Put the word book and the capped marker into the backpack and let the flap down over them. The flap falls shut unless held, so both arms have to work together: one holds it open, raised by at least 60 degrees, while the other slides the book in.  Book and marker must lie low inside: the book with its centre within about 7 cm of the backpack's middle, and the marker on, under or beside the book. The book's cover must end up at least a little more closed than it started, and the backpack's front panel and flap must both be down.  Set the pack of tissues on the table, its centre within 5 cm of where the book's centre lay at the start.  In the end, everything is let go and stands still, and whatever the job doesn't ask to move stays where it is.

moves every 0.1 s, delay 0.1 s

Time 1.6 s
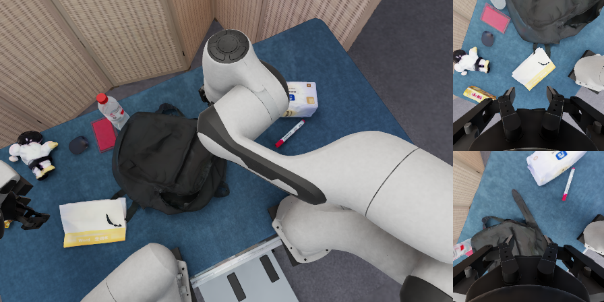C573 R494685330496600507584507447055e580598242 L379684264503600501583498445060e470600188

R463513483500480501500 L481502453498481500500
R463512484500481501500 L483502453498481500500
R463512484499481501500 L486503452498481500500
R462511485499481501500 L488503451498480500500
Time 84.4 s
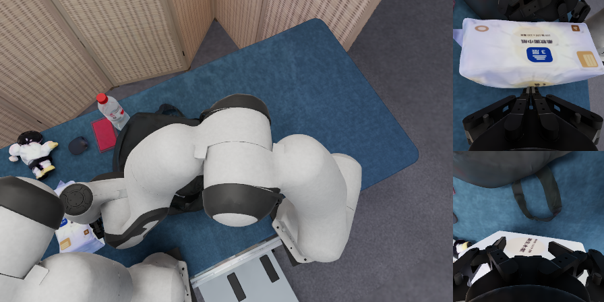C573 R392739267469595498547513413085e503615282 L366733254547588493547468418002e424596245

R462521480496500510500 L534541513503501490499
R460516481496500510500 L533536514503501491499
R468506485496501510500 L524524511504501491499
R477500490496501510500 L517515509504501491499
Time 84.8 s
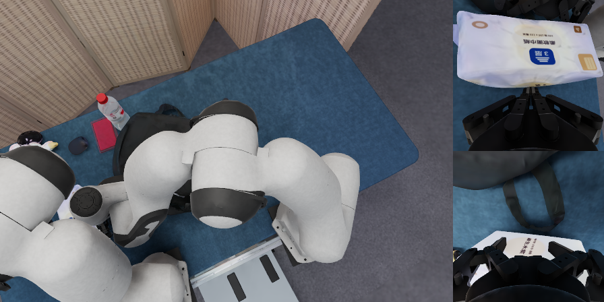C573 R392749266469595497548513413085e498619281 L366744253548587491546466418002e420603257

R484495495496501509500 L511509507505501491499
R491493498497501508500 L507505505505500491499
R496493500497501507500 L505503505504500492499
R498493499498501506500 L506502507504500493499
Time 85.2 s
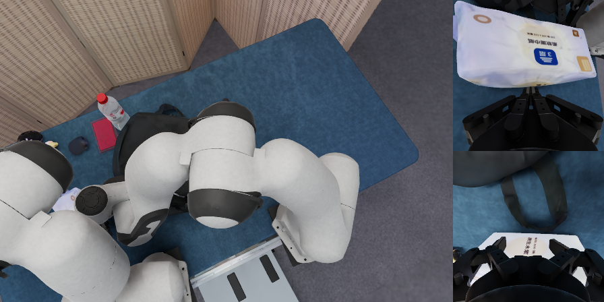C573 R391750266465594495547513413085e497621281 L365746251550586491545465418002e417606260

R502494501498501504500 L503503507504501494499
R505494502499501503500 L501503508504501495499
R507495502 L499503507504501496499
R509495502 L497503506504501496499
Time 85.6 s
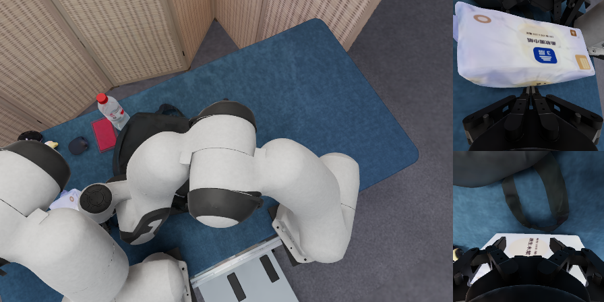C573 R391749267463593495547514413085e498620282 L364746250552585491545464418002e416607261

R511495502 L495503506504501497499
R512495502 L493503506504501497499
R510495502 L495503507503501497499
R508494501 L497503508503501497499
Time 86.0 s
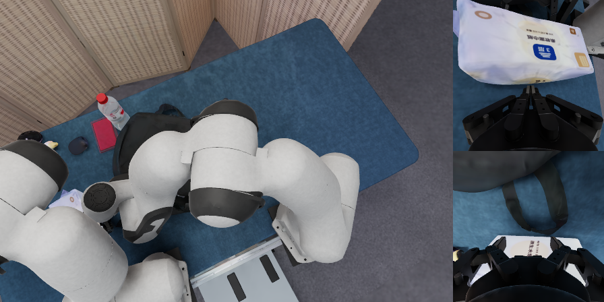C573 R393749268462592495546514412085e498620282 L363746249553585492545464418002e415607261

R506494501 L499503509503501498499
R505495500 L499503509504501498499
R504495500 L500503510504501498499
R504495500 L499502508503501498499
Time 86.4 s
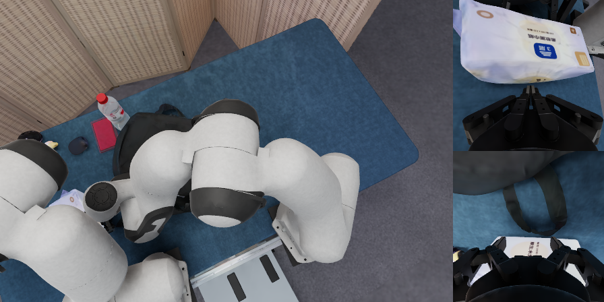C573 R393749268462592495546514412085e499619282 L363746250554584493544465417002e414608262

R504496500 L499502505
R503497499 L499501502
R502498499
R500499498
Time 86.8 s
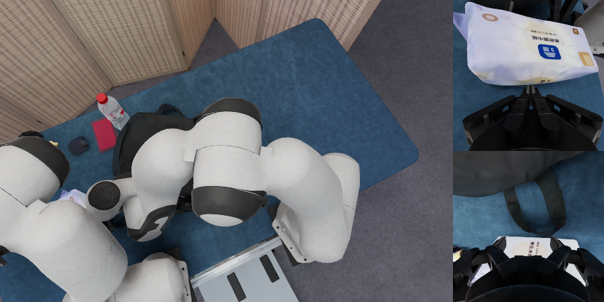C573 R394748269461592495546514412085e500618282 L362747251555584494543466417002e413610264

R499500498
hold
hold
hold
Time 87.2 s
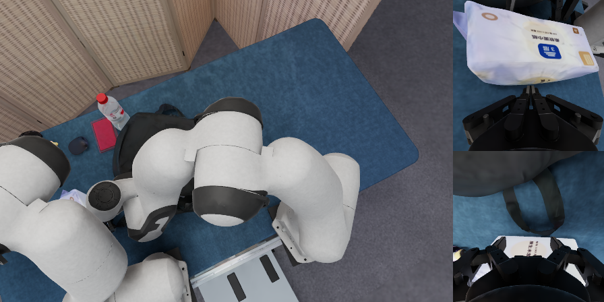C573 R395748268461592494546514412085e500618282 L362747251555584494543465417002e413610264

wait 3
R502489502 L493488496500500500540
R505477504 L485478492500500500540
R511456507 L479457489500500500540
R518440510 L477439487500501500540
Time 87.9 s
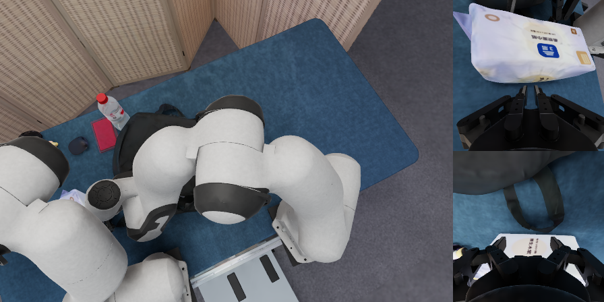C573 R394745268460591493545514412085e502616283 L360744251555583494544466417019e413609263

R524429512 L478426487500501501540
R529424512502499497500 L481421490499500501540
R530434510502499497500 L487429493499500501540
R529446508502499496500 L491440495498499501533e514475454
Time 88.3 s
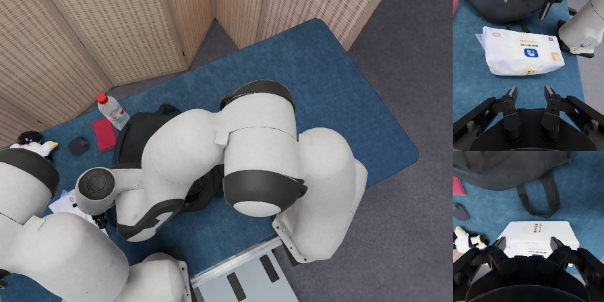C573 R396725271458591493544514411085e514607285 L353725246555584495543467416056e416603255

R524469505502499496500 L497463497498499500524e509483467
R518487502501498496500 L501481498497500500515
R513499500501498497500 L503493498496500500505
R509504499500498497500 L503499496496500500500
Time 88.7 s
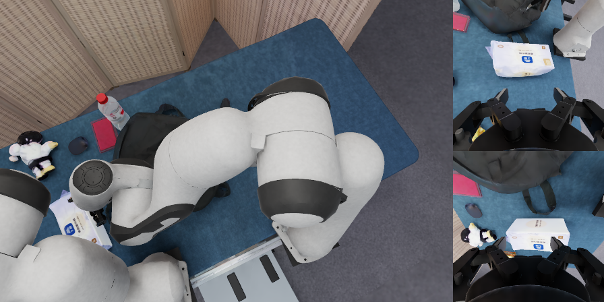C573 R400713273459591495544515412085e524600282 L350713246554584497543469415085e419598246

R507504499 L502500496495500500500
R505501500 L502500496495500500500
R504500500 L502500498497500500500
R503499500
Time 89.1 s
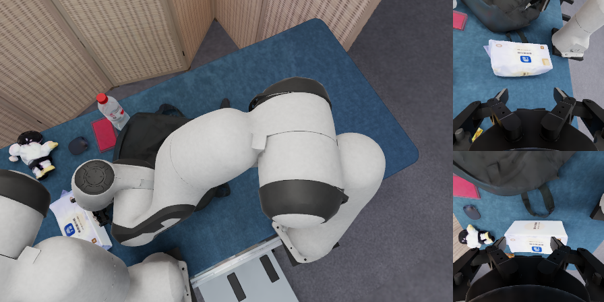C573 R402714273461592494546514412085e524600281 L351713246555584494543466416085e419598246

R502498500
R501498500
hold
hold
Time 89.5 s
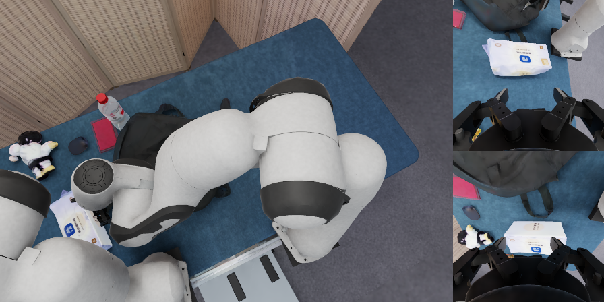C573 R402714273461592494546514412085e524599281 L351713246555584493543465417085e419598245

hold
hold
hold
hold
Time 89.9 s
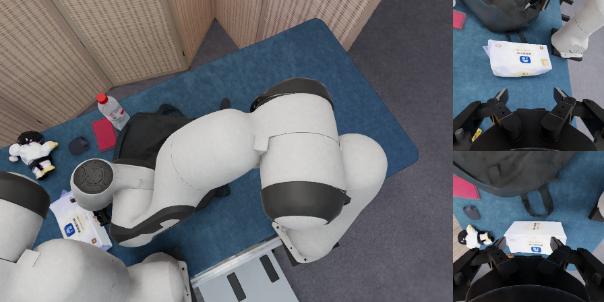C573 R403714273461592494546514412085e525599281 L351712246555583494543466416085e419598245

hold
hold
hold
hold
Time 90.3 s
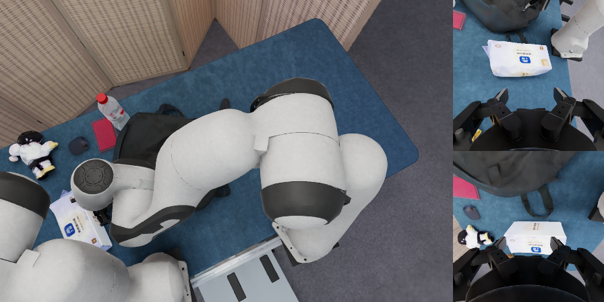C573 R403714273461592494546514412085e525599281 L351712246555583494543466416085e419598245

hold
hold
hold
hold
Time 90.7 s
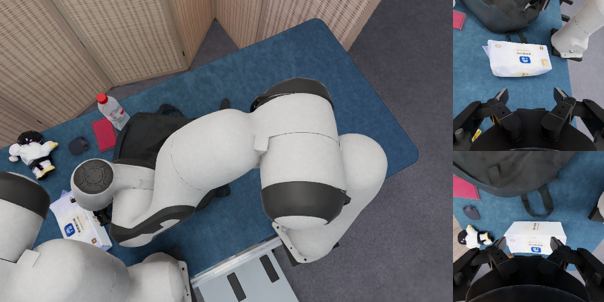C573 R403714273461592494546514412085e525599281 L351712246555583494543466416085e419598245

hold
hold
hold
hold
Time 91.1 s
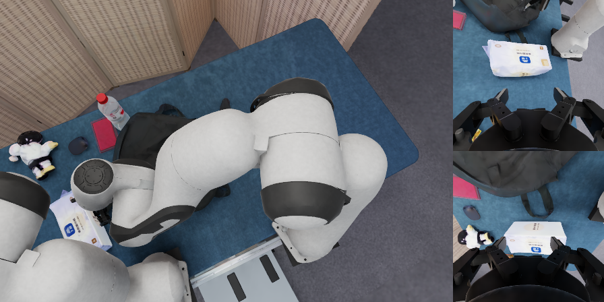C573 R403714273461592494546514412085e525599281 L351712246555583494543466416085e419598245

done
